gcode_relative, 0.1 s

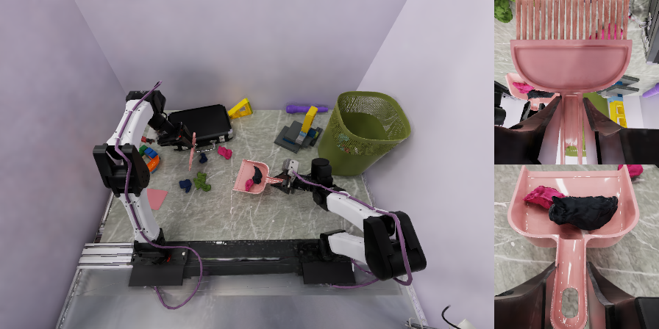R 251 -124 107, 32 90 -30, 95 -30 13, 26. L 391 212 176, 0 -37 -93, 100 -4 1, 22. Camera -122 7 858, 52 -3 -86, -2 -100 2

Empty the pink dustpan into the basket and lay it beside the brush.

T1 G91 G1 X4.6 Y-12.1 Z-3.7 A-0.7 B-0.1 C-2.1 S0.0
T2 G91 G1 X0.0 Y0.0 Z0.0 A0.0 B0.0 C0.0 S0.0
